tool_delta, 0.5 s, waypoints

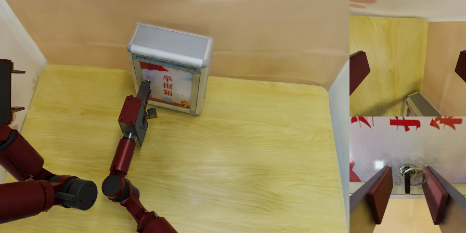R -84 777 475, 24 -1 97, 1 100 0, 32. L -424 734 446, 4 83 56, 8 -56 82, 92. Camera 919, 0 89 45, 100 0 0

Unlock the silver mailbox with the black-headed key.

R499500504500500500476 L494499502498500503500
